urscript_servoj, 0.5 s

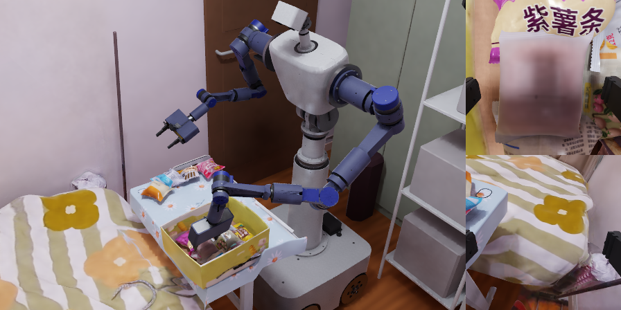R joints -107 68 106 -135 22 37 -11, 454 -423 122, 91 1 -41, 13 -95 27, 82. L joints 11 85 -39 -51 -62 84 55, 623 209 87, 2 -34 -94, -100 -3 0, 81. Camera 1245 1294 1315, -46 -68 -56, -83 56 0
servoj([-1.8708, 1.1799, 1.8583, -2.3488, 0.3817, 0.6387, -0.1860]) # right
rq_move(0) # right
servoj([0.1936, 1.4864, -0.6818, -0.8833, -1.0771, 1.4688, 0.9533]) # left
rq_move(3) # left

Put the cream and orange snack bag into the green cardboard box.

servoj([-1.2761, 1.3301, 1.5800, -2.1287, 0.3460, 1.3522, -0.2742]) # right
servoj([0.3433, 1.2272, -0.8370, -1.4611, -1.0053, 1.6219, 0.4340]) # left
rq_move(0) # left
